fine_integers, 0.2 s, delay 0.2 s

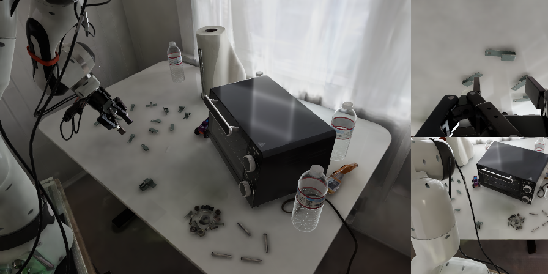R 321 345 61, 38 -35 -85, 64 77 -3, 60. Camera 190 -541 647, 35 70 -62, 86 -51 -9
32085,34465,6096,8814,24730,-2901,6014

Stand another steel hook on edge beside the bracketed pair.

32505,36047,3550,9777,23723,-3091,5964
